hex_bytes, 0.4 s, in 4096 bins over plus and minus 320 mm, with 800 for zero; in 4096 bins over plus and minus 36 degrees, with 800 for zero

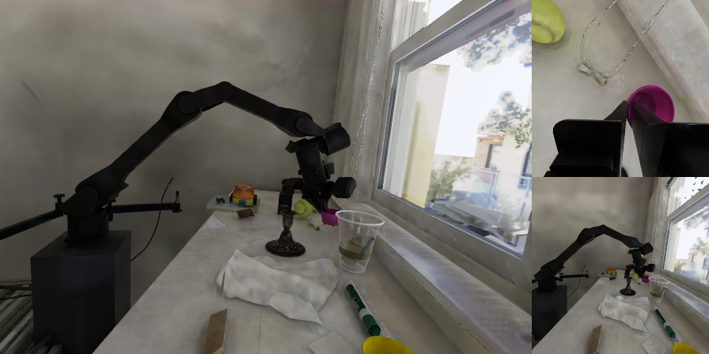R 168 174 679, 38 89 26, 78 -16 -60, 3. Camera 248, 1 14 99, 100 -8 0

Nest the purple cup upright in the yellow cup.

7A1A0A49F5148D6AFEFFF
